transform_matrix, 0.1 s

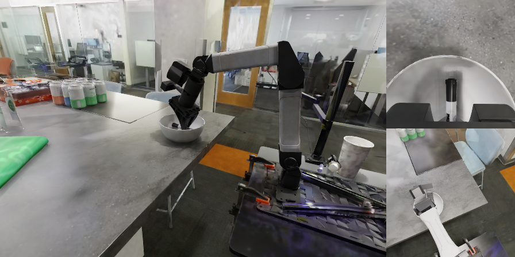R 392 17 41, 42 -13 -90, -27 -96 2, 13. Camera 96 643 345, 36 -84 -40, -91 -41 5
matrix: 0.866 -0.268 0.422 0.392 -0.232 -0.963 -0.135 0.017 0.443 0.019 -0.896 0.041; gripper: 0.013

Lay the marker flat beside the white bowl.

matrix: 0.843 -0.269 0.466 0.402 -0.234 -0.963 -0.133 0.018 0.484 0.003 -0.875 0.094; gripper: 0.000
